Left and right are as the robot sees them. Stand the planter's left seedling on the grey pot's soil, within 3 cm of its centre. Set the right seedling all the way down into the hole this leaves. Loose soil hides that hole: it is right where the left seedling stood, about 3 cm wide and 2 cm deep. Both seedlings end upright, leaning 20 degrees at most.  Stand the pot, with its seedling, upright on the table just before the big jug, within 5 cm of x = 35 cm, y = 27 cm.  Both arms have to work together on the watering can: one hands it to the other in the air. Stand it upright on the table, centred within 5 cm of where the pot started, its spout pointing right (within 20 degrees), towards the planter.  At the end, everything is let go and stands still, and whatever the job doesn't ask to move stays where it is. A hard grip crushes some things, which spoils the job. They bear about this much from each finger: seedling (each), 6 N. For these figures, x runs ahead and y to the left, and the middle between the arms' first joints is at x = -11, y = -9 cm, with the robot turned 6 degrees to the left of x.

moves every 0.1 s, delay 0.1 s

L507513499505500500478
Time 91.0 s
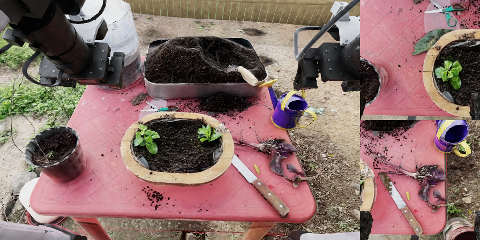C547 R570569333501588547600500497094 L456568339498589546600505494094

L513526497510499499478
L515530496514498499488
L516522501521497498500
L517518508525495497500
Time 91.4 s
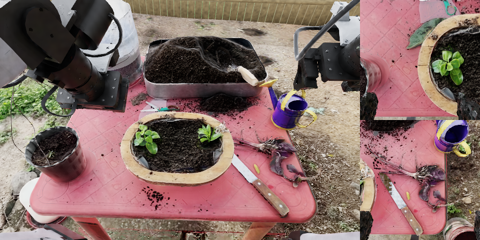C547 R570569333501588547600500497094 L460581335499588547599506491072

L516518510524494497500
L516518512524493496500
L516516513525492495500
L515514511524493495500
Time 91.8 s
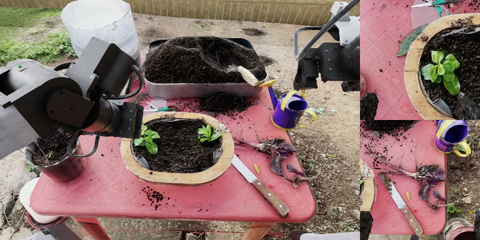C547 R570569333501588547600500497094 L466593333499580560599507491072

L510502512520493495500
L507497512519492495500
L506496511517493495500
L506501507515494496500
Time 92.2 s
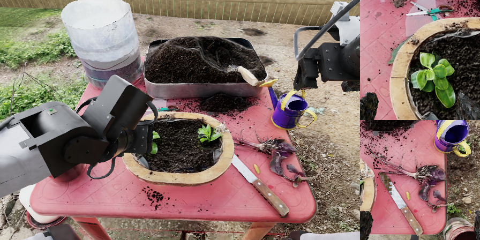C547 R570569333501588547600500497094 L471600334499571570600507494072

L504499506513494496500
L504496506513495496500
L503495505512495496500
L502495505511495496500
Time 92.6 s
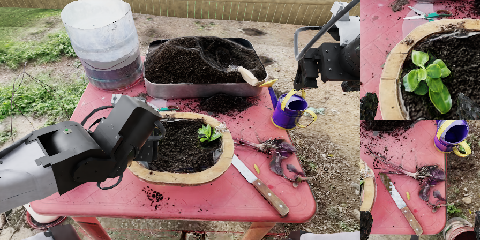C547 R570569333501588547600500497094 L473604334499566575600506495072

L502495504510496497500
L501496504509496497500
L501496503508496497500
L499494504507496497500
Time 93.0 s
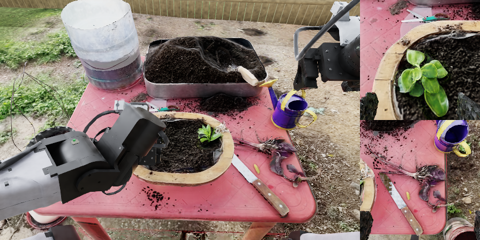C547 R570569333501588547600500497094 L474606334499562578600506496072

L499492504507496498500
L498492503506497498500
L498493502505497499500
L497493502504497499500
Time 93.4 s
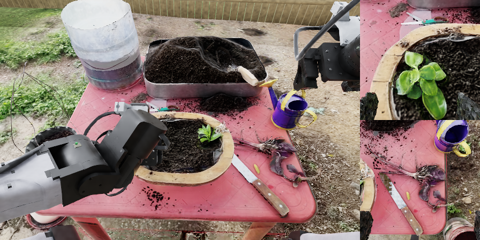C547 R570569333501588547600500497094 L475606334500560580600505497072

L497493502504497499500
L497493502504497499500
L499495501503498499500
L499497500
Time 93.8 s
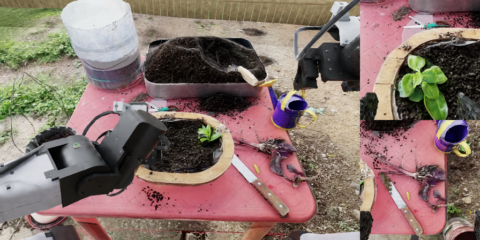C547 R570569333501588547600500497094 L474604335498558581600504499072

hold
hold
hold
hold
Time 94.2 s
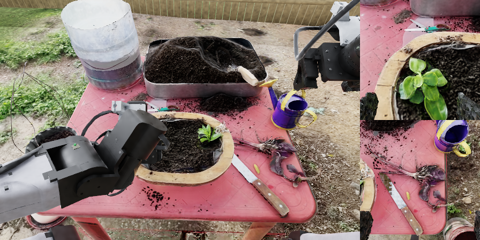C547 R570569333501588547600500497094 L474604335498557582600504500072

hold
L501507507
L501513513
L503516518
L504516519498502500500
L507512517499504498500
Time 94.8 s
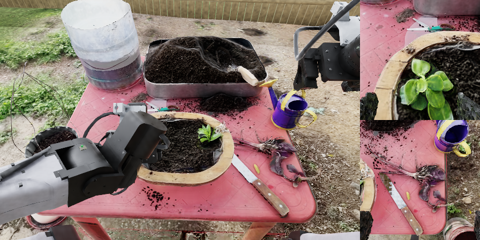C547 R570569333501588547600500497094 L473607338495557582600504503072

L508507512499504498500
L508507510499504498500
L508507509498504499500
L506509510498504499500
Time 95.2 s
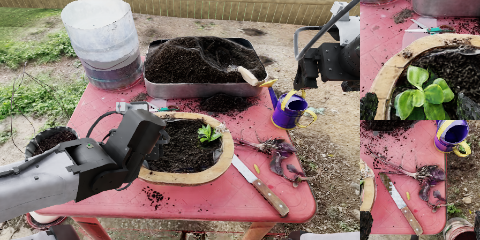C547 R570569333501588547600500497094 L474609341496556583600503503072

L505510509498504500500
L505511509498504500500
L506510509498504500500
L505507507498504500500
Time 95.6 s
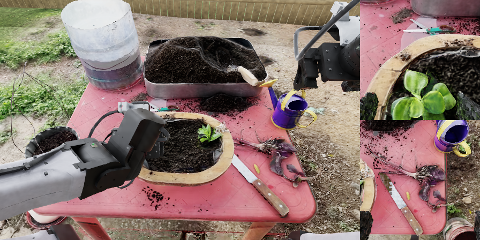C547 R570569333501588547600500497094 L474611343496556583600502503072

L505505505498504500500
L504504503498503500500
L504505502498503500500
L503505502497503500500
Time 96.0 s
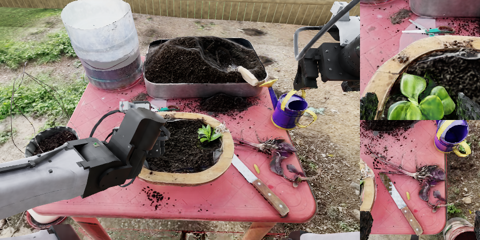C547 R570569333501588547600500497094 L474611344497556583600502502072

L503505502497503500500
L503504502498503500500
L503502501
L502500501
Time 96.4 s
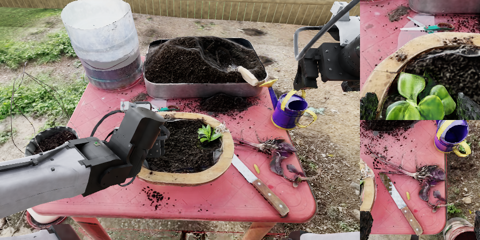C547 R570569333501588547600500497094 L475613344499558582600502500072

hold
hold
hold
hold
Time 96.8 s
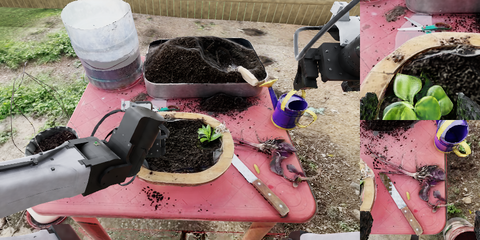C547 R570569333501588547600500497094 L475613344500558582600502499072

R490508502501492501492 L499500500500499500461
R480515503502484501492 L499500500500499500461
R471520504503478502500 L499486500500497500480
R465515506507473503500 L499473500500496500500
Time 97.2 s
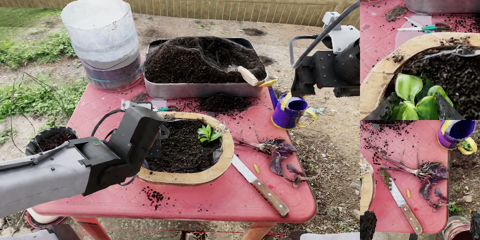C547 R569575333498590544600501503087 L475613344500558582600502499034

R463511507509472503500 L493461497500490501500
R462510507510471503500 L485454495501484500500
R461511508510470504500 L474464488501477501500
R462511508510470504500 L464477482500473503500
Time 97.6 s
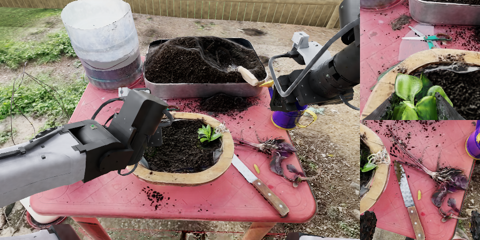C547 R560583334485589543596503528087 L475603345495558582600500506034

R462511508510470505500 L458486479499471504500
R461511507509470505500 L455487479500470504500
R460512506509470505500 L456487480501470504500
R460514507508470505500 L456486480501470504500
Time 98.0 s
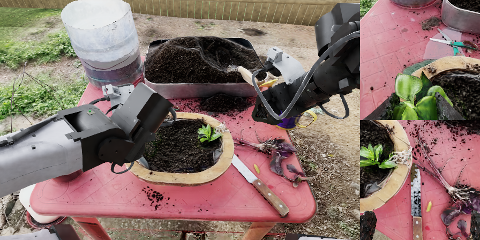C547 R551590336471587540585504553087 L466600341475559576595500531034

R461516507507470505500 L457485479501470505500
R461518507506470506500 L456483479502470505500
R461519506506470506500 L454483478502470506500
R461519505506470506500 L452482477502470507500
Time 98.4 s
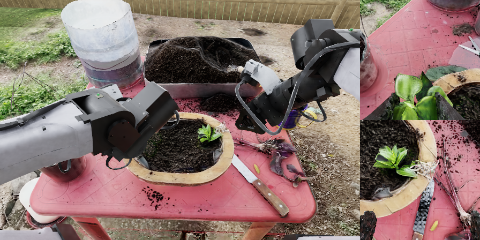C547 R542596339459585534567503574087 L457598337457561566584500555034

R461519505506470506500 L450481479502470508500
R461519505505470506500 L450480480502471508500
R461519503505470507500 L449481484501472508500
R461520502505470507500 L449481486501473508500
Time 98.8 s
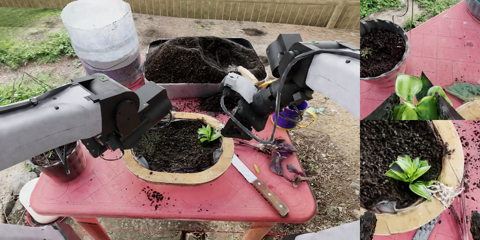C547 R532604342449583524545502589087 L446597333439561551564500577034

R471511500504478506500 L448482492500474509500
R480504498503486506500 L448483495499475509500
R488498496501492505500 L448484500498477509500
R490496496500495505500 L450485503498479509500
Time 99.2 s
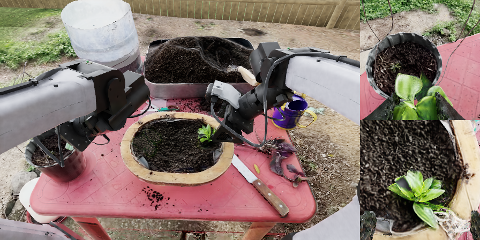C547 R526609344444581517527499596087 L431597332427561530538500593034

R491497495499496505500 L463485502498485509500
R491497495499496505500 L471491504498490508500
R493498495499497504500 L476495504499493507500
R495499496498498502500 L476498504499493507500
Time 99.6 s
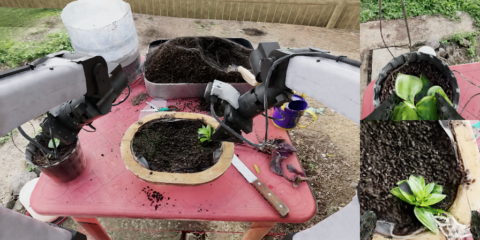C547 R524608343441580516525499597087 L420598334422560515519501598034

R497500497 L481496503498495507500
R499501498 L488499501497498508500
L491499499497500508500
L492500497497501508500
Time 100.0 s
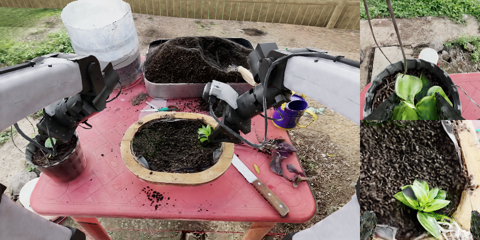C547 R523608343440579514523500597087 L416600336421560511513499599034

L492502495496501507500
L492502495495500507500
L492501495495500507500
L492502494495500507500
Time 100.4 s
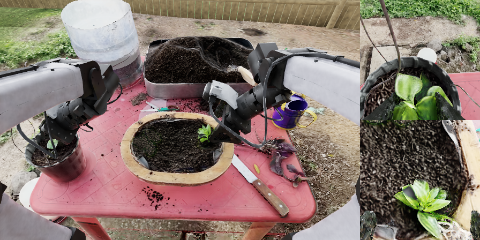C547 R523608343440579514523500597087 L415603336421560512513498599034

L492501493495501507500
L493497493495501507500
L493494494495501507500
L493493493495500507500
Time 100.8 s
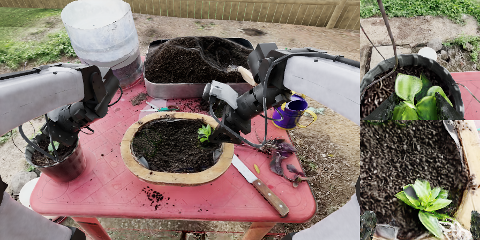C547 R523608343440579514523501597087 L415605337421560512514498599034

L493493492495500507500
L493493492495500508500
L494493492495500507500
L495495492494500505500
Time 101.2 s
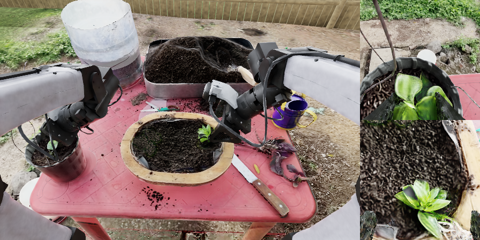C547 R523608343440579514523500597087 L414604337419558512514498599034

L497498493495500503500
L499499495497500502500
L500500498
hold
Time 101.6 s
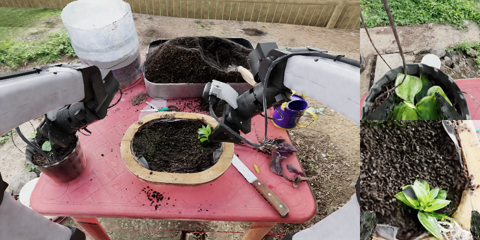C547 R523608343440579514523500597087 L413603335417555510514503599034

hold
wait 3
R496507501 L503504502
R492515502501500499500 L504507504
R489520503 L504509505
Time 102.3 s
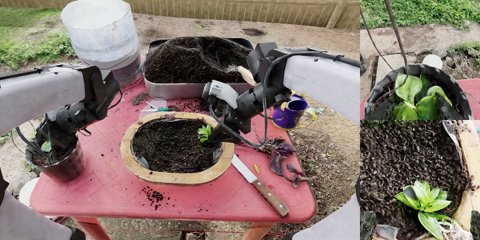C547 R522608343440579514523500597087 L413603335417555509514504599034

R490524503 L505508506
R493523505501503498500 L505506506
R497516505501503499500 L505504506503500500500
R497513505502503499500 L505502506504500499500
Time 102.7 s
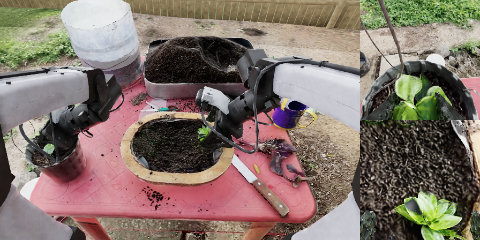C547 R519613343440579513521500598087 L413606335417555507513507599034

R498514505 L504501505504501499500
R497516503 L504500505504501499500
R497516503 L504499505504501499500
R497516503 L504499506504501499500
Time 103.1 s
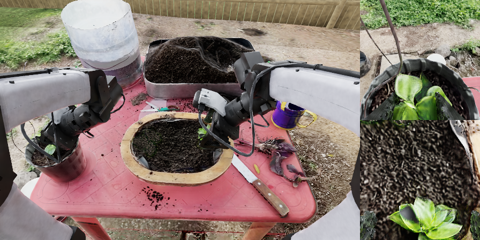C547 R518615344441579514522499598087 L414606335416555507512507599034

R497514502 L503499505504501499500
R499512501 L502499505504500499500
R500510501 L501499503
R501509501 L501499502
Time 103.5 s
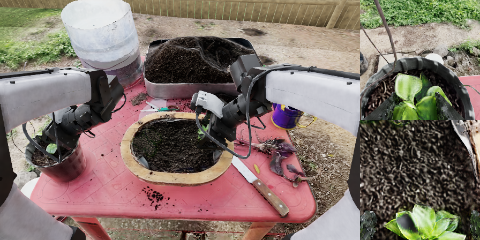C547 R516617344441579514522499598087 L414606336417555508513505599034

R501509500 L501499501
R501509500
R502509499
R501507500
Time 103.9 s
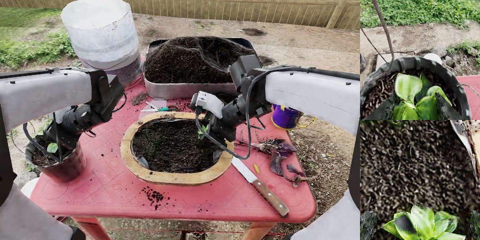C547 R516618344441579515523499597087 L414606336417555509513503599034

R501504501
hold
hold
hold
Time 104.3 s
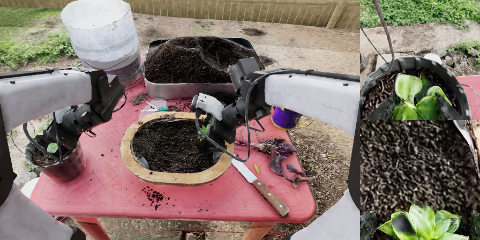C547 R517619344441580515524499597087 L414606336417555509513503599034

hold
hold
R500500499500500499477 L500499500500500500524
R500500499500500499477 L500499500499500500524
